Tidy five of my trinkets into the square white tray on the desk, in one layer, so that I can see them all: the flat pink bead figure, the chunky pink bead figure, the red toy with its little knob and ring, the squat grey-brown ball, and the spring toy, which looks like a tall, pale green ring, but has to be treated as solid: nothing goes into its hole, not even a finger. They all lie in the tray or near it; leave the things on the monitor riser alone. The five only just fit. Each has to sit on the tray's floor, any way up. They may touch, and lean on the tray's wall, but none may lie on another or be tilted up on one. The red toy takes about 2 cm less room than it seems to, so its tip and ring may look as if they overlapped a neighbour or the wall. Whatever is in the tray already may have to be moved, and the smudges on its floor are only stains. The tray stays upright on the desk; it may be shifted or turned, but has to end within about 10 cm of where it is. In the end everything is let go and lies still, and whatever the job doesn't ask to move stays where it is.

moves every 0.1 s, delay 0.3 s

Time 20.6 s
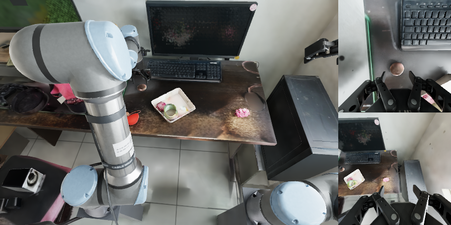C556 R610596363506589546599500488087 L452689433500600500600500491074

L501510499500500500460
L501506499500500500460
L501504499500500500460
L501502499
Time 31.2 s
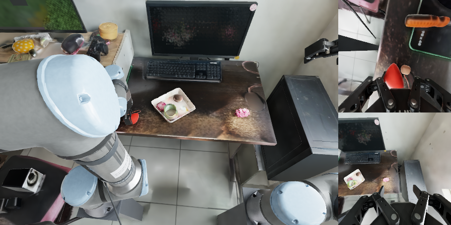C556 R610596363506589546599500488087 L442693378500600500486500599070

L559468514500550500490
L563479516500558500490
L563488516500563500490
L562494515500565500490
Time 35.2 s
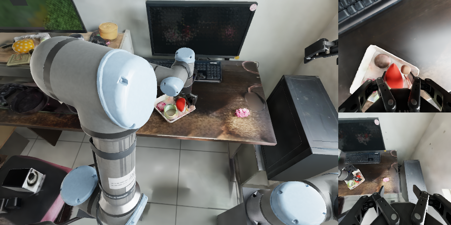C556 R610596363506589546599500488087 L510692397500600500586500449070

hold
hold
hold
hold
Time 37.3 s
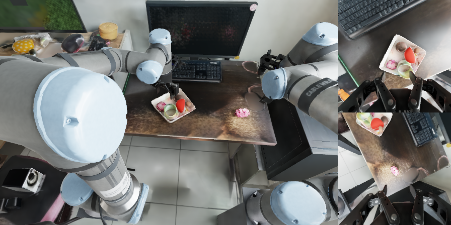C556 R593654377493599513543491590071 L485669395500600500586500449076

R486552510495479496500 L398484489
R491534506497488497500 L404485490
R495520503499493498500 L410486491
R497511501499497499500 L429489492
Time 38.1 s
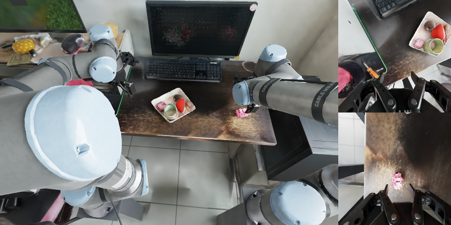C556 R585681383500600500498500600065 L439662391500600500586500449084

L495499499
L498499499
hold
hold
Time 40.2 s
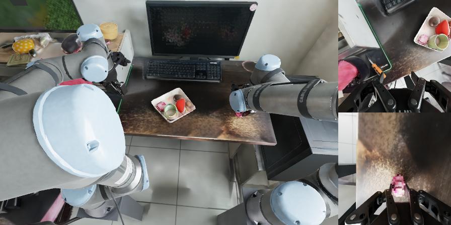C556 R585692383500600500496500600041 L432661390500600500586500449084

hold
hold
hold
hold
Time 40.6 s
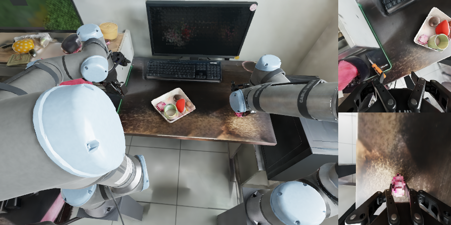C556 R585692383500600500496500600041 L432661390500600500586500449084

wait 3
R500489499
R499478499
R486458502499501500490
R473441507500502500490
R450444512500509500490
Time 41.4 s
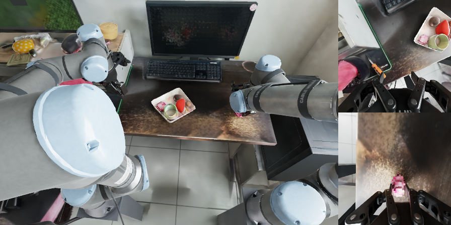C556 R586692383500600500496500600041 L432661390500600500586500449084

R431452516500515500490
R416467519500522500490
R406479521500526500490
R401488522500531500490
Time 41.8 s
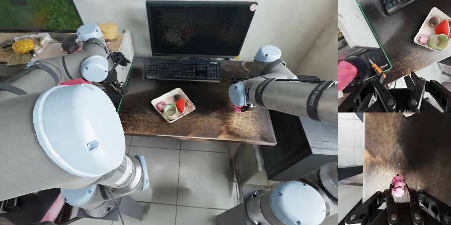C556 R580681384500600500499500600041 L432661390500600500586500449084

R398494523500533500490
R396497523500536500490
R396498523500537500490
R395498523500537500490
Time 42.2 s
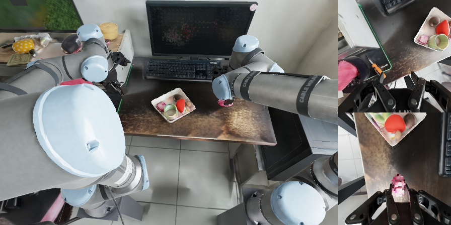C556 R559675389500600500520500598041 L432661390500600500586500449084

R395498523500537500490
R395498523500534500490
R395499522500532500490
R402499521500527500490
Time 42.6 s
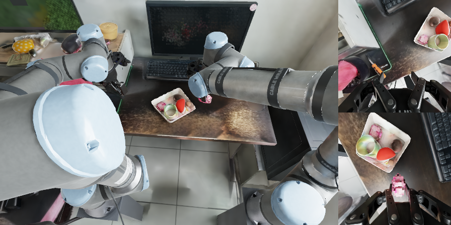C556 R534675395500600500548500588041 L432661390500600500586500449084

R410499519500522500490
R429499515500516500490
R447499511500511500490
R466499506500506500490
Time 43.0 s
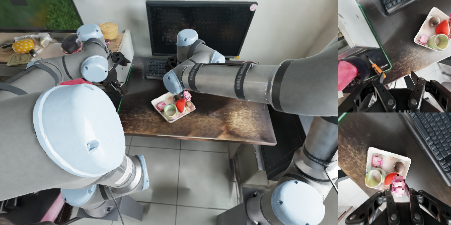C556 R509675400500600500570500572041 L432661390500600500586500449084

R480498503500503500490
R489498502
R494498501
R497498500
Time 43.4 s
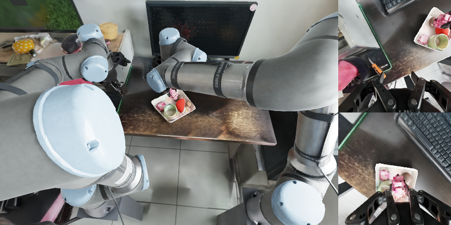C556 R495675403500600500577500564041 L432661390500600500586500449084

R498498500
hold
hold
hold
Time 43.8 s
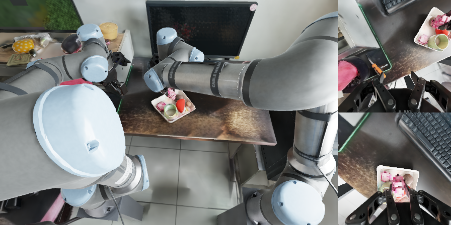C556 R494675404500600500578500563040 L432661390500600500586500449084

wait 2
R500509500500501500490
R500519500500502500490
R500531500
R501541499500503500490
R501540499
R501537499
R501531499
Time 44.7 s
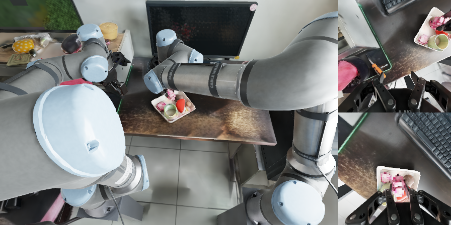C556 R493677404500600500578500562040 L432661390500600500586500449084

R501526499
R501519499
R501513500
R501508500
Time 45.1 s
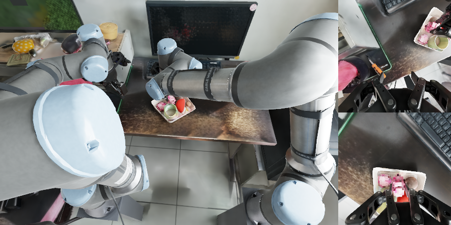C556 R493686404500600500579500561040 L432661390500600500586500449084

R501505500
R501503499
R501502499
R501502499
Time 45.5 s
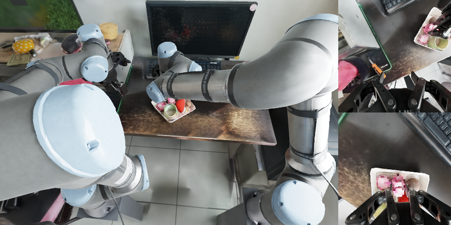C556 R493689404500600500579500561040 L432661390500600500586500449084

hold
hold
hold
hold
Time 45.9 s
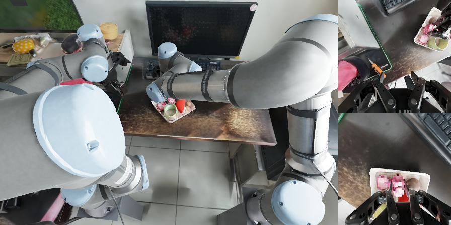C556 R493690404500600500579500561040 L432661390500600500586500449084

hold
R500499501500500500514
R500499501500500500507
R500497501500500500507
R499494500500500500507
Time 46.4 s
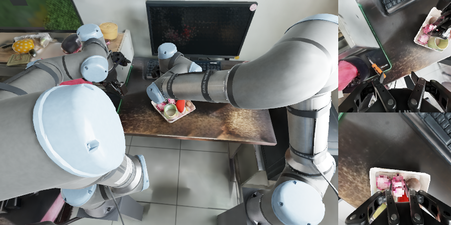C556 R493690403500600500579500561040 L432661390500600500586500449084

R500484500500500500507
R500473500
R506453495
R513437490
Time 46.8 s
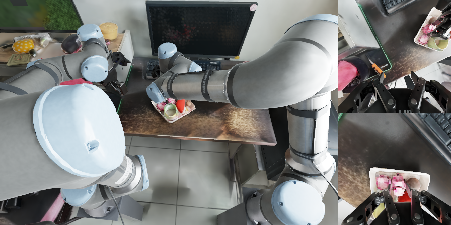C556 R493690403500600500579500561051 L432661390500600500586500449084

R527431478500500500512
R540430468500500500512
R554439457500500500521
R564449449500500500521
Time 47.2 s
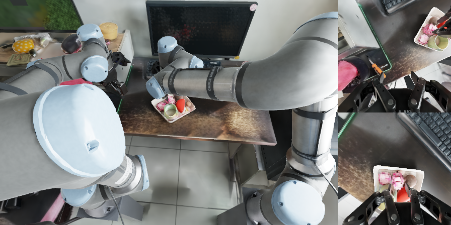C556 R495681402501600499579500561047 L432661390500600500586500449084

R571457444500500500524
R574462441500500500519
R572467443501500500521
R568470446501500500518
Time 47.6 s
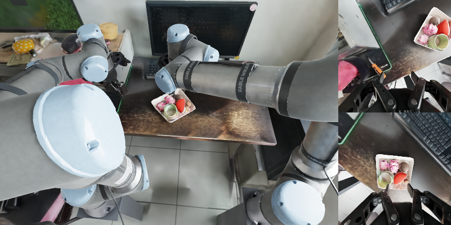C556 R506666393501600499580500561062 L432661390500600500586500449084

R555477456501500500514
R544482466500500500510
R529488478500500500506
R518493487
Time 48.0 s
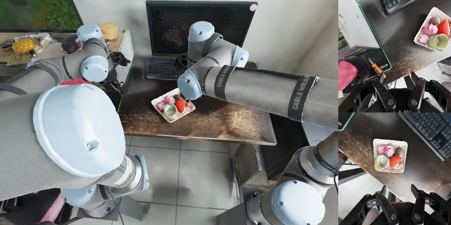C556 R523657380501600500580500561080 L432661390500600500586500449084

R509496493
R505498496
R502499498
hold
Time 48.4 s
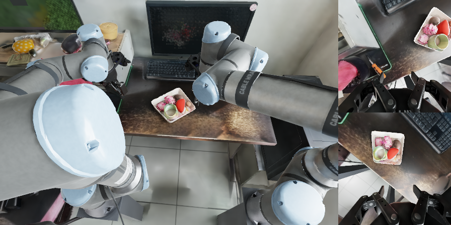C556 R531654373501600500580500561087 L432661390500600500586500449084

hold
hold
hold
hold
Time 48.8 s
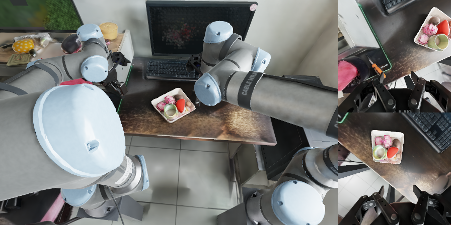C556 R532653373501600500580500561087 L432661390500600500586500449084

hold
hold
hold
hold
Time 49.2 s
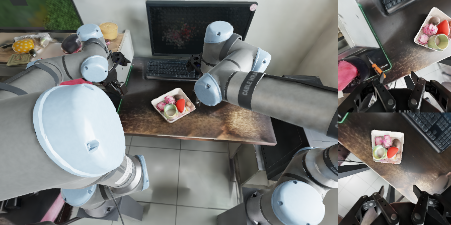C556 R532653373501600500580500561087 L432661390500600500586500449084

hold
hold
hold
hold
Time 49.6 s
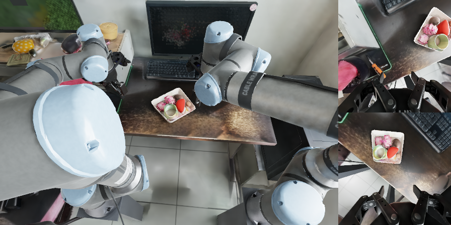C556 R532653373501600500580500561087 L432661390500600500586500449084

hold
hold
hold
hold
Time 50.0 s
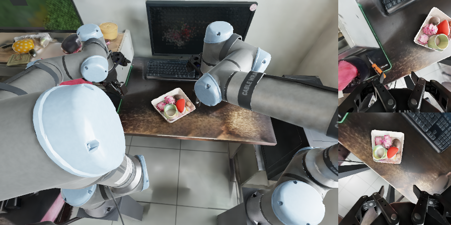C556 R532653373501600500580500561087 L432661390500600500586500449084

done
